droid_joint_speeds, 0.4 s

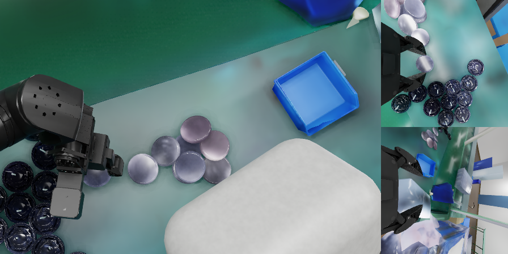R joints 33 -7 -61 -139 -1 42 78, 259 -455 216, 75 28 -60, 37 -93 1, 92. L joints -91 41 -128 -100 -39 -43 -45, 286 202 14, -17 7 -98, 42 91 0, 58. Camera 143 50 1091, 15 -5 -99, -32 -95 0

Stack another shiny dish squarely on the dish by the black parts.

[0.00, 0.00, 0.00, 0.00, 0.00, 0.00, 0.00, 0.00, -0.06, 0.04, 0.01, -0.06, 0.05, -0.03, -0.04, 0.19]
